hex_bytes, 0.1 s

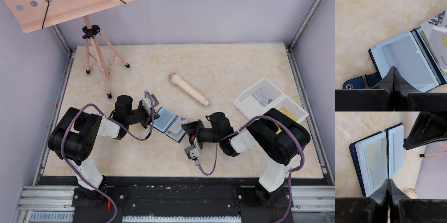R 37 922 433, -89 41 23, -34 -90 29, 0. L -78 929 497, 78 42 47, 52 -1 -86, 0. Camera 962, -3 87 48, 100 3 0

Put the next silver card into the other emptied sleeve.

7F27FE8227FB80E7EFFFF7FF8047FE800800800FFF
